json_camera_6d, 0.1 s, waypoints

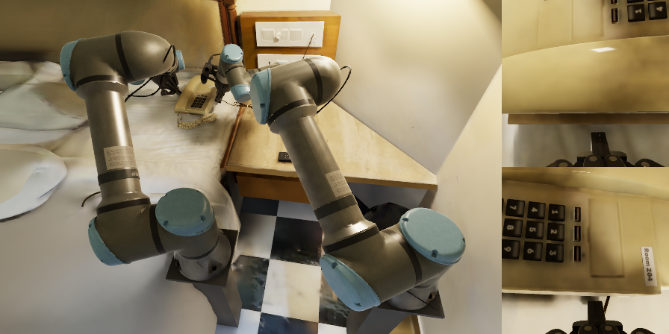R -141 -303 1325, -26 28 93, 25 -91 34, 0. L -327 -337 1371, 49 41 77, -24 91 -33, 0. Camera 851, -8 -67 -74
{"right": {"position": [-0.141, -0.303, 1.325], "rotation": [-0.933, -0.316, -0.169, 0.246, -0.908, 0.340], "gripper": 0.000}, "left": {"position": [-0.327, -0.337, 1.371], "rotation": [0.838, 0.025, -0.545, -0.243, 0.912, -0.330], "gripper": 0.000}}

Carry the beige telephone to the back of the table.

{"right": {"position": [-0.145, -0.304, 1.325], "rotation": [-0.934, -0.310, -0.178, 0.238, -0.911, 0.336], "gripper": 0.000}, "left": {"position": [-0.323, -0.336, 1.369], "rotation": [0.839, 0.025, -0.544, -0.244, 0.911, -0.333], "gripper": 0.000}}
